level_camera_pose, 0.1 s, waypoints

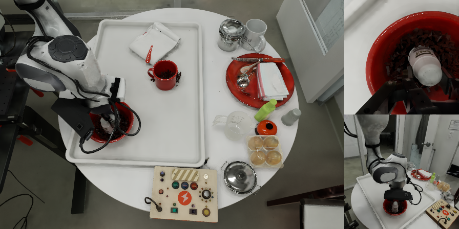R -212 681 326, 0 100 0, -75 0 66, 36. Camera 741, -1 89 45, 100 1 0
R447670332500600500425500566036

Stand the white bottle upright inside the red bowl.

R447670332500600500425500566050
